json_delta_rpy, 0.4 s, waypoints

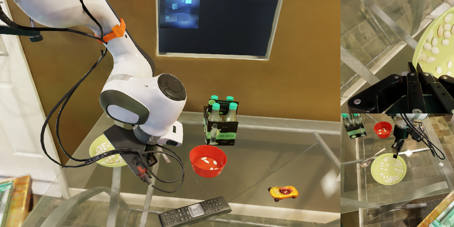R 443 160 49, -19 43 -88, -38 80 47, 4. Camera 341 -380 543, 33 79 -52, 93 -38 1

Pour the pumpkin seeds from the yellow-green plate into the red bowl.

{"arm": {"position": {"x": 59.8, "y": -116.8, "z": 41.1}, "rotation": {"roll": -2.0, "pitch": -0.1, "yaw": -16.5}, "grip": 0.00}}
